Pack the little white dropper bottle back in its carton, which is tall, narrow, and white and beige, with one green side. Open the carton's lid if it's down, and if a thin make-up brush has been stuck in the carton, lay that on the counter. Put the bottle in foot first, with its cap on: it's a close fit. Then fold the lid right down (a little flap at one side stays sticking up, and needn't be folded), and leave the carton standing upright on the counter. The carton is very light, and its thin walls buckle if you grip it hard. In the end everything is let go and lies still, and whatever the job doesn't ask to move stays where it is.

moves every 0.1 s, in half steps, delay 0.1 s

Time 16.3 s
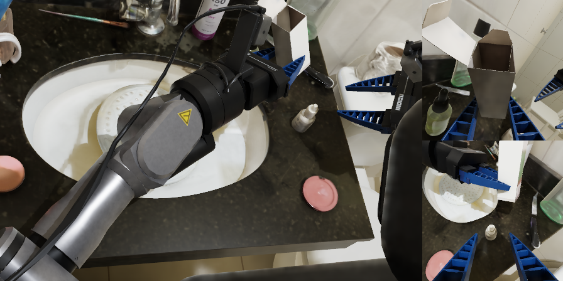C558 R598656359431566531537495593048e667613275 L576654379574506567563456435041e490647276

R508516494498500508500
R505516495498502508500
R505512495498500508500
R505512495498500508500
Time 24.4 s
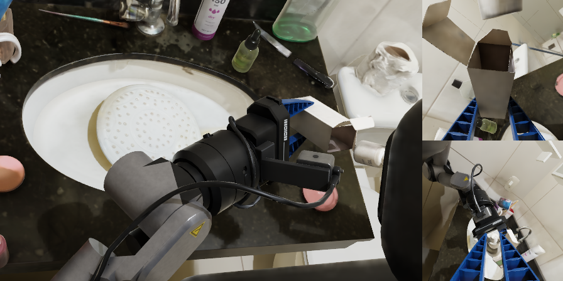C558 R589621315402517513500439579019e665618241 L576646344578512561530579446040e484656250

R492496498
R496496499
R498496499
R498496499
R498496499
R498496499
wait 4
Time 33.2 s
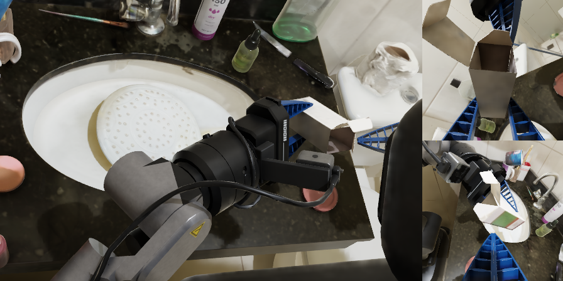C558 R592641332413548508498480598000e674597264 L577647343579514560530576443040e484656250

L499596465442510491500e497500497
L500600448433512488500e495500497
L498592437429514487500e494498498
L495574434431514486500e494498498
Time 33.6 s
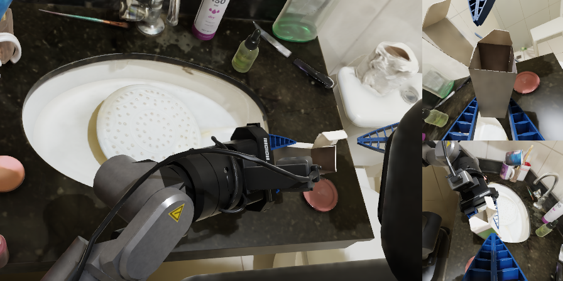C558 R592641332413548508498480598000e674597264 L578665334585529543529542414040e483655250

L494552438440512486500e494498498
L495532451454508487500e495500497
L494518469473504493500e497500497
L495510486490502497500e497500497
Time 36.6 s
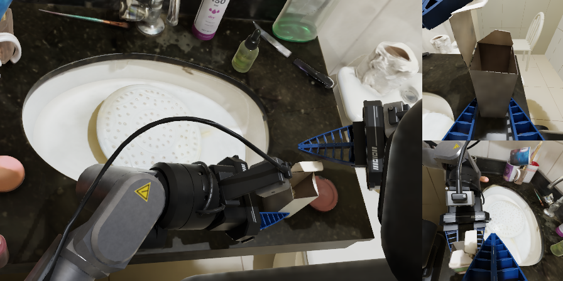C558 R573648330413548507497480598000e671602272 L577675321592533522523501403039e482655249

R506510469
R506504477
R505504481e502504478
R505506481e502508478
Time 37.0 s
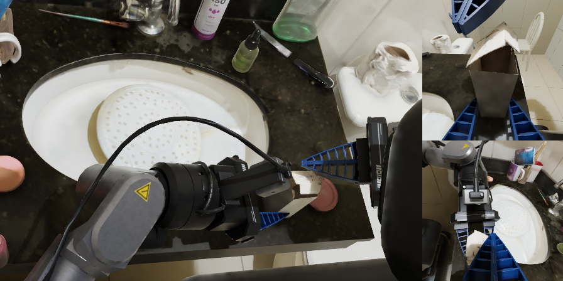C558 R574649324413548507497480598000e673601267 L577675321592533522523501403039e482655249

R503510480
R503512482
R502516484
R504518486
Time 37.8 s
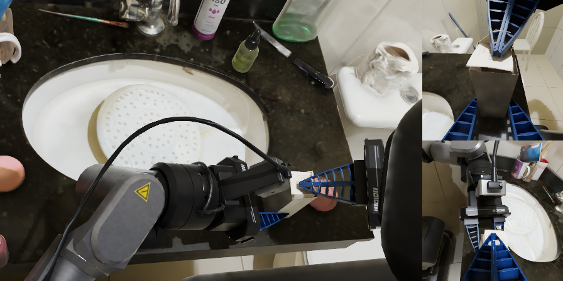C558 R575654319412548507497480598000e673603261 L577676321592534522523501403039e482655249

R505492497
R507474498
R522464496
R538464496
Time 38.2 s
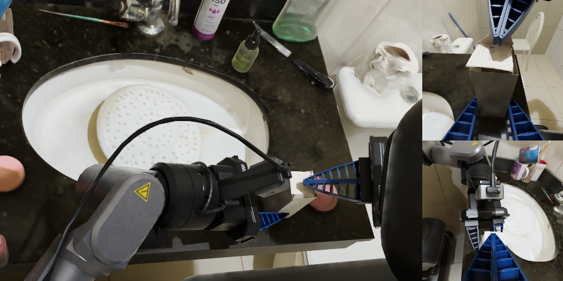C558 R576651319412548507497481598000e673601260 L577675321592534522523501403039e482655249

R553466496
R559466497
R537482500e497506472
R514496504e497510489
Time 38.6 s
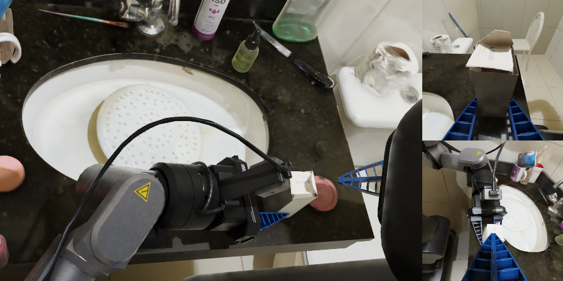C558 R585644318413548506496481598000e674598254 L577675321592533522523501403039e482655249

hold
hold
hold
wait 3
L500500500500500500531
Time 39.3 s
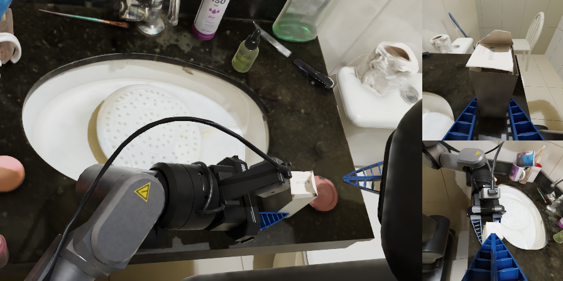C558 R586643318413548507497481598000e674599253 L577675321592533522523501403039e482655249

L500500500500500500531
L500500500500500500519
hold
hold
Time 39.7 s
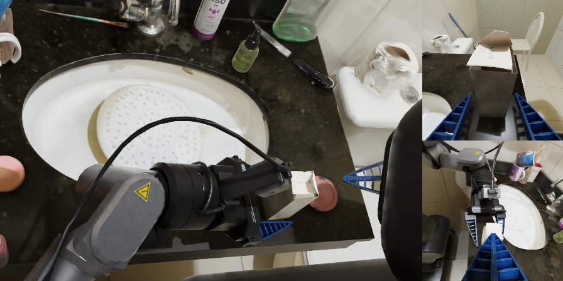C558 R586643318413548507497481598000e673600253 L577675321592533522523501403069e482655249

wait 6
L486488498e502502492
L449464490e505504472
L415456483e510506455
L423468485e509504461
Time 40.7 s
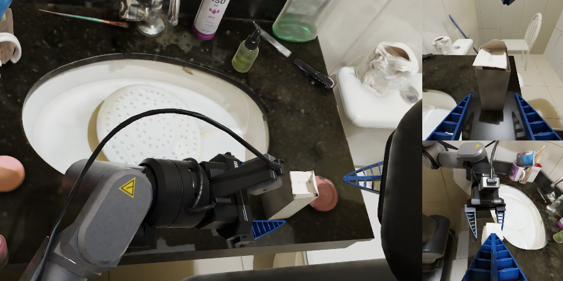C558 R586643318413548507497481598000e673600253 L570670320592533521522501402069e483656246

L463488492e503502480
L492500498
hold
hold
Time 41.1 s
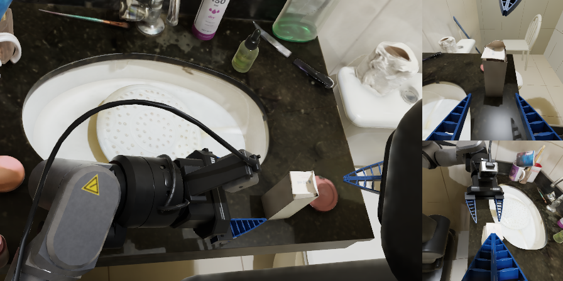C558 R586643318413548507497481598000e673600253 L563667319592533522523501403069e483656242

hold
hold
hold
hold
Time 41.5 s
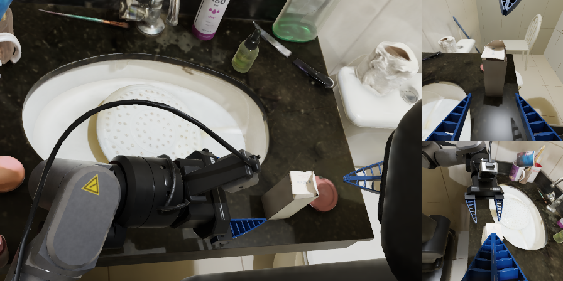C558 R586643318413548507497481598000e673600253 L563668319592533522523501403069e484656242

hold
hold
hold
hold
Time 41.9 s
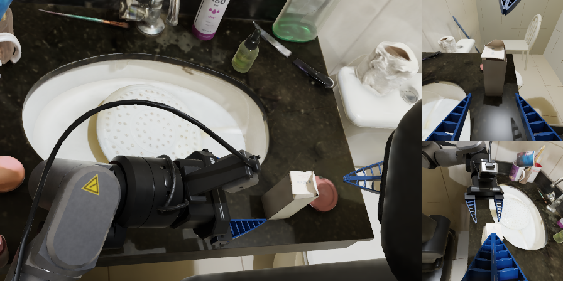C558 R586643318413548507497481598000e673600253 L563668318592533522523501403069e484656242

hold
hold
hold
hold
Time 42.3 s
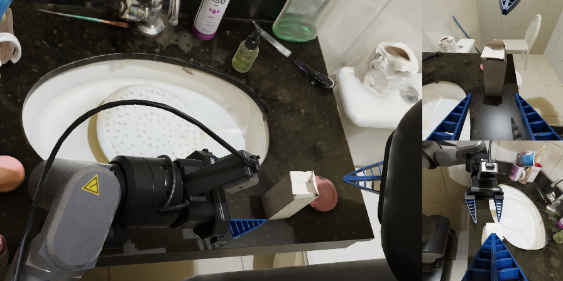C558 R586643318413548507497481598000e673600253 L563668318592533522523501403069e484656242

done
